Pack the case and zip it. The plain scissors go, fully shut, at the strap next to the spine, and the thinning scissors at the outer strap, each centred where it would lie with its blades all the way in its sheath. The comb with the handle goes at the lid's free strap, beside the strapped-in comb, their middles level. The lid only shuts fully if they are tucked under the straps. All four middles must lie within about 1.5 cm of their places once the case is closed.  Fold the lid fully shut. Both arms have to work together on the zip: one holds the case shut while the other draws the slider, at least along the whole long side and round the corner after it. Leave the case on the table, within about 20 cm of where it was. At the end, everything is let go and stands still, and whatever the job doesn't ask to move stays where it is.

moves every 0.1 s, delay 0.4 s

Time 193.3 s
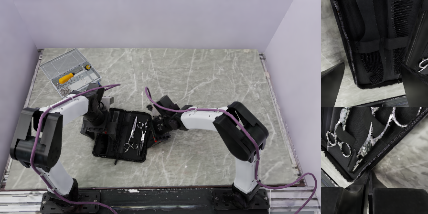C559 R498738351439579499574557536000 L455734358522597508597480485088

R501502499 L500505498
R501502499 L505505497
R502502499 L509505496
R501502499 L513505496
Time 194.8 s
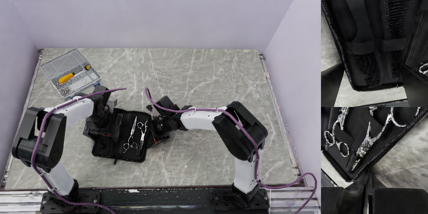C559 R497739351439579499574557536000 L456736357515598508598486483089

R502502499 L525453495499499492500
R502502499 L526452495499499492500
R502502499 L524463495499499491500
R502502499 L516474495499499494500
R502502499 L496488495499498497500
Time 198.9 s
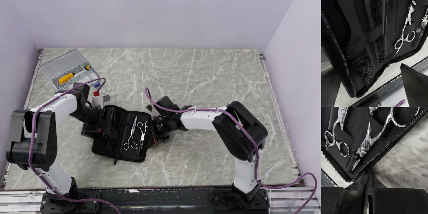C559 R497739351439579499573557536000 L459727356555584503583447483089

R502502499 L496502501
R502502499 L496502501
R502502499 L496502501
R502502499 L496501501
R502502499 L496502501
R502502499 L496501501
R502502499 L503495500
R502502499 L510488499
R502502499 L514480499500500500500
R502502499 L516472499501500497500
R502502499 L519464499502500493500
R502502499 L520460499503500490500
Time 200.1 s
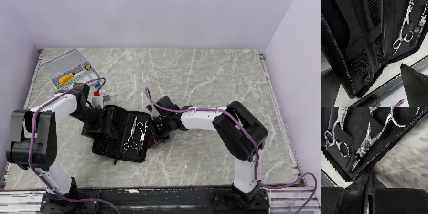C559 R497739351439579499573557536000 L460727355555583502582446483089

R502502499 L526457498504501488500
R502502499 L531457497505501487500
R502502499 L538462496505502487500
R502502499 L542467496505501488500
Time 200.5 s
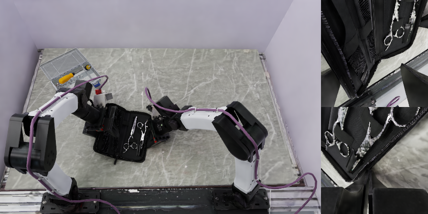C559 R497739351439579499573557536000 L463720354557582503581445482089

R502502499 L546476497506500490500
R502502499 L548483499507499492500
R502502499 L544492501507498493500
R502502499 L539500502506497494500
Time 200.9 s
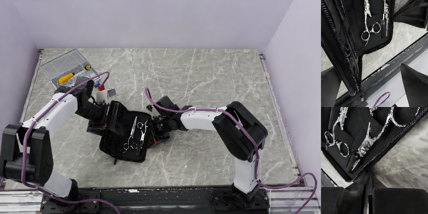C559 R497739351439579499573557536000 L471711352563577504576439477089

R502502499 L531506505506496496500
R502502499 L526509507506496497500
R516497499 L521510510507496498500
R530492498 L518510511507496499500
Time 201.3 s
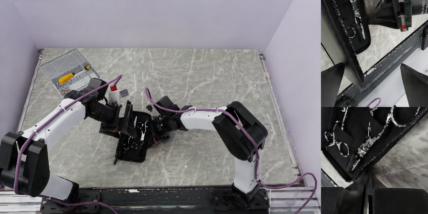C559 R497739351439579499573557536000 L483708349568573506572436473089

R542488498 L516510512506496499500
R552484497 L515512512506497499500
R553479498 L514514511505497500500
R549475498502497499500 L513517511504497500500
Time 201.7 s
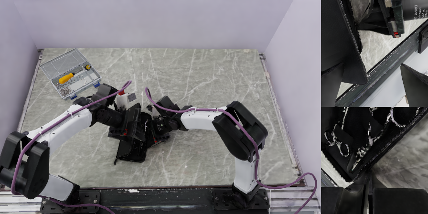C559 R498739351437578498572559536000 L490711347569572507571435473089

R546470497502496501500 L511518510504498500500
R544468496502495503500 L510519510504498500500
R544470493501495503500 L509519510504498500500
R522473479502494502500 L509521509504497502500
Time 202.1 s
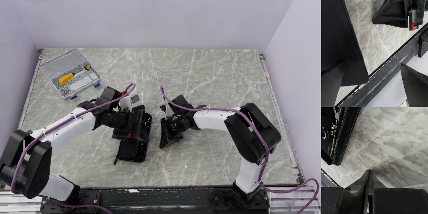C559 R515738351442581499577556532000 L493713348570571509570435472089

R500476465504492502500 L508523509504497503500
R484478459506492502500 L507522510505497504500
R476481458508493501500 L504508511502496505500
R475484465509497501500 L501494513500495506500
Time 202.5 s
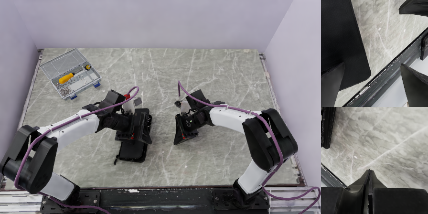C559 R526733353442581502577555533000 L494718348570571509570434472089

R475487469510500501500 L499485514498495507500
R473487471510501501500 L499487513495491506500
R470487473511502502500 L497494511492487506500
R469486476511503502500 L494502507489484506500
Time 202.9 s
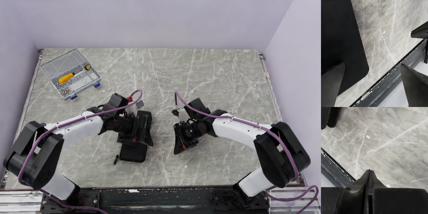C559 R522730339442582499573552545000 L495721348567573509573437474088

R465487481512508502514 L493505509488482506500
R461486486513514502514 L495504513488481505500
R463486493513516503513 L495503516490482504500
R458485499514520503518 L494503517490481504495
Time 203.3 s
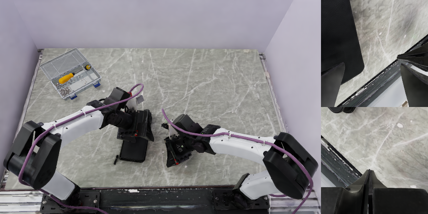C559 R515730326444583502571546553000 L495718349564577508577438483088

R452484505515522503517 L494503516490480504495
R451481509515522505512 L495502516491481504500
R447478513515524505506 L494503517489479504500
R449478520515527504506 L493504517488478505500
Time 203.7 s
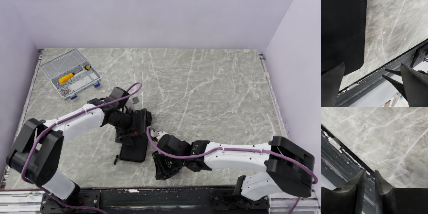C559 R508730318446584511574540555016 L494719350560580507580440499088

R460479521512522504500 L494504516491482504500
R466482524512523502500 L493504515490481505500
R472484528511525500500 L493504515489479505500
R463483532512528499500 L492504517486476506494
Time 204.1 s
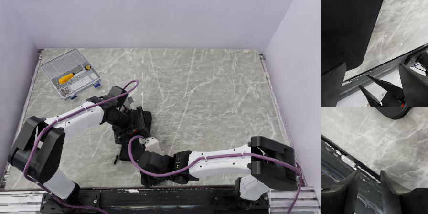C559 R493731318452582532583531546035 L492719352557582507580443522084

R460483533513529498500 L491506518485474506494
R469487531513530497500 L490506517484474506494
R477489529514530496500 L490506516484474506500
R488499524511523496500 L490506515483474507500
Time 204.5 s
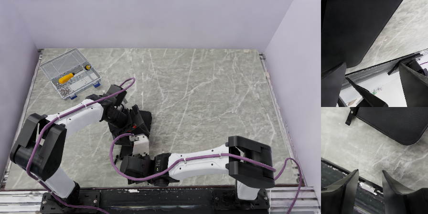C559 R483730323459579546590528534036 L491720353554584506577448538083

R495507519509515497500 L490506515483474507500
R503503514507509498500 L489507515483474507500
R503493511506506500500 L488507514483473507500
R501486509505504501500 L488507513483473507494
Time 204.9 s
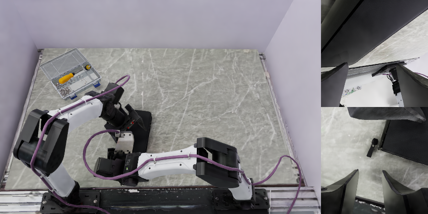C559 R470731330473575561596524513036 L489721356550587503568459561077

R501486507504504501500 L489507513482474507494
R501486507504503500500 L490514509484480508500
R501486507504503500500 L490521505486487508500
R500486506504502500500 L490528499487492508500
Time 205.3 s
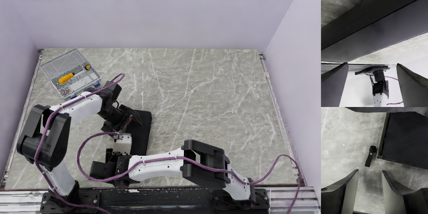C559 R469736332480573565598521507036 L486723359546589498551475583075

R499488504503502501500 L490530497488495507500
R500492502 L486532495488496507500
R500495501 L484532493487497507500
R500496501 L482532491488498508500
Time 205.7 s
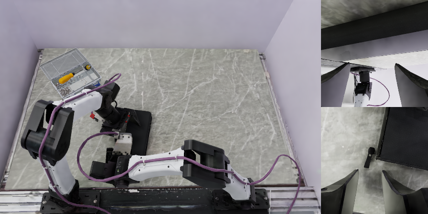C559 R470735333481572567598520505036 L485726360543590493540488591071

R498496500 L482532491490499510500
R498496499 L479536488490500512500
R498496499 L477540487489500514500
R498497499 L475543485489500516500
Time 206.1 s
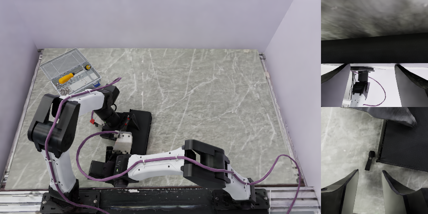C559 R470733334483570569598520504036 L484731359545588484537498593070

R499497500 L474546484489501518500
R499497499 L472548483490501520500
R499497500 L471550483489501521500
R499497499 L470553481489501522500
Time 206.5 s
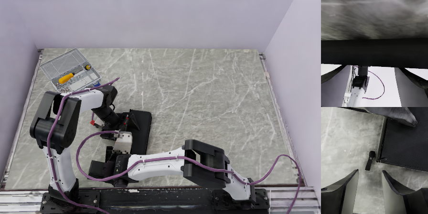C559 R470733334483570569598520504036 L484731359550584480537500593070

R499497500 L468555480489501524500
R499497499 L468556479489501524500
R499497499 L468555480490501524500
R499498499 L468554481491501524500
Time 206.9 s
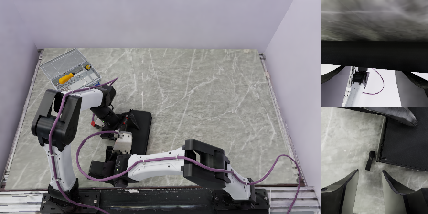C559 R470733334483570569598520504036 L484731359553582478537501593070

L469553481491501524500
L469553481491502524500
L469553481491502524500
L468553481491501524500
L468553481491501524500
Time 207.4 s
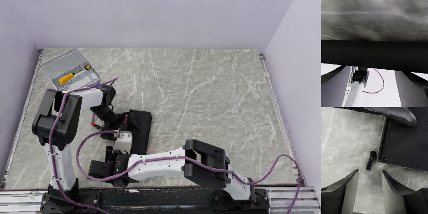C559 R470732334482570569598521504036 L484731359553582477537502593070

L468553481492501524500
L469554481491501524500
L469554481492501524500
L469554481491501524500
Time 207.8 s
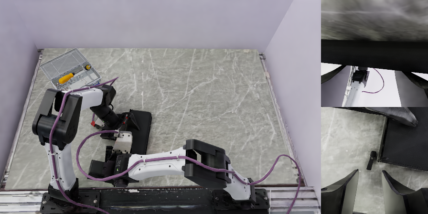C559 R469732334482570569598521504036 L484731359553582477537502593070

R502506499499500498500 L468553480491501524500
R503510499499500497500 L468553481491501524500
R503511499499500497500 L468553480491501524500
R503513499499500496500 L469553481491501524500
R504516499499500496500 L469554481491501524500
R505518499499500495500 L469554481492501524500
R505521499499500494500 L469553481492501524500
R506523499499500494500 L468553481492501524500
R506524499499500494500 L469554481491501524500
R506525499499500493500 L468554481491501524500
R506525499499500493464 L469554481491501524500
R506524499499500494464 L469553481491501524500
R505521499499500494477 L469553481491501524500
R504519499499500495500 L468553480491501524500
R504519499499500495500 L468553480491501524500
R505518499499500495500 L468554480491501524500
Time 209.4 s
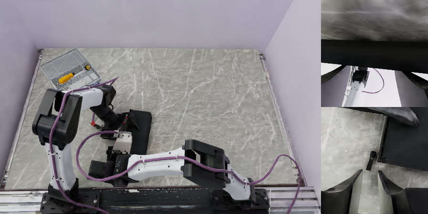C559 R470733334483570569598520504000 L484731359553582477537502593070

R506515500499500496500 L469554481491501524500
R507514502499500496500 L469554481492501524500
R506510503500501497500 L469553481492501524500
R506506503 L468553481492501524500
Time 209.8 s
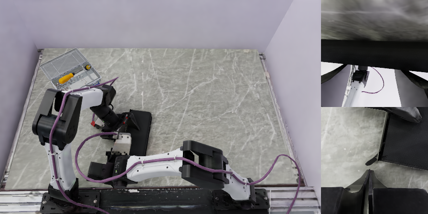C559 R469734333483571569598519505000 L484731359553582477537502593070

R506506503 L469554481491501524500
R506506503 L468554481491501524500
R506506503 L468554481491501524500
R506506503 L468553481491501524500
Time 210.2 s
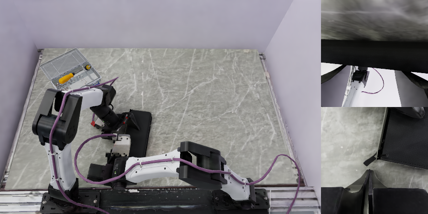C559 R469737332484571568598518505000 L484731359553582477537502593070

R501499500500499500500 L469553480491501524500
R497493498500498503500 L469554480491501524500
R489492501499497506500 L469554480491501524500
R482491503499495510500 L469554481491501524500
R483493508499494510500 L469553481491501524500
R487496514499494508500 L468553481491501524500
R495499514499495504500 L468553481491501524500
R501503512499496501500 L468553481492501524500
R504503506499497499500 L469553480492502524500
R506503502499497498500 L469554480492502524500
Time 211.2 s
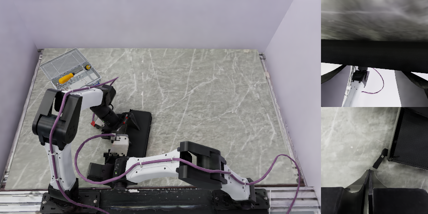C559 R464737333475569568596526509000 L484731359553582477537502593070

R512503500498498497500 L468554481491501524500
R516503499498499496500 L468554481491501524500
R520503498498500495500 L469554481491501524500
R524504497498501494500 L469553481491501524500
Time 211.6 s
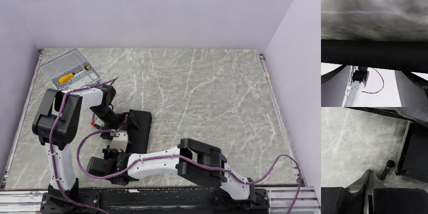C559 R462737336472569567595529510000 L484731359553582477537502593070

R526503495498501493500 L469554481491501524500
R530503494498502492500 L468553480491501524500
R527503494498501492500 L468553481492501524500
R525503495499501492500 L468553481492501524500
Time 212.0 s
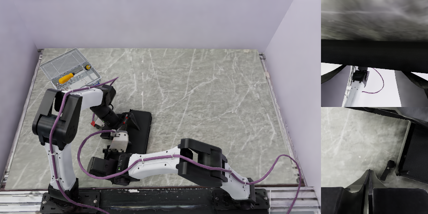C559 R462737336471568567595530510000 L484731359553582477537502593070

R520495494499501493500 L469554481492501524500
R517486493499502494500 L469554481491501524500
R519486494500503492517 L468554481491501524500
R519486495500504492517 L468554481491501524500
